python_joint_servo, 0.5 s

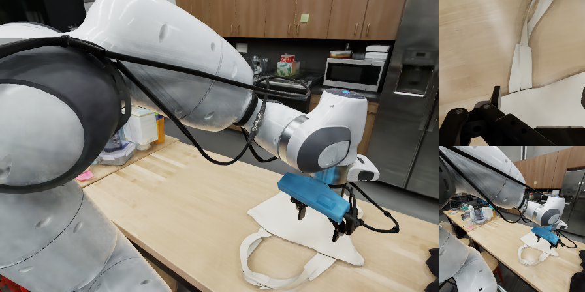R joints -13 -18 -17 -142 -3 126 -11, 386 -219 152, 3 3 -100, 30 95 3, 88. Camera -125 -284 617, 75 50 -44, 54 -84 -4
arm.servo_j([-0.222, -0.317, -0.305, -2.472, -0.052, 2.207, -0.188])
arm.gripper.move(0.088)

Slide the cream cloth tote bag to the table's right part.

arm.servo_j([-0.235, -0.323, -0.291, -2.475, -0.098, 2.185, -0.137])
arm.gripper.move(0.087)
